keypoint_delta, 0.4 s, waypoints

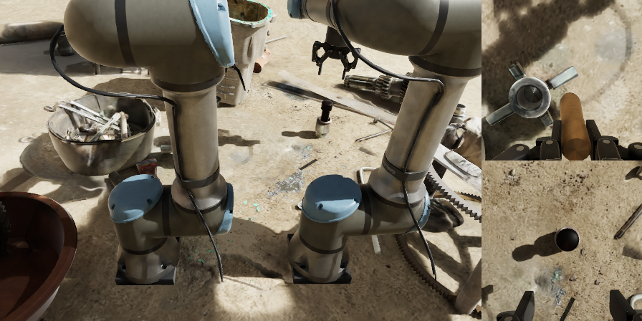R 298 495 1080, 3 99 13, 93 2 -36, 71. L -114 593 967, 0 100 0, 84 0 -54, 26. Camera 764, 1 62 79, 100 -1 0

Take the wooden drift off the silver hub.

R519561566503504477484500458 L605511437478499507522499494
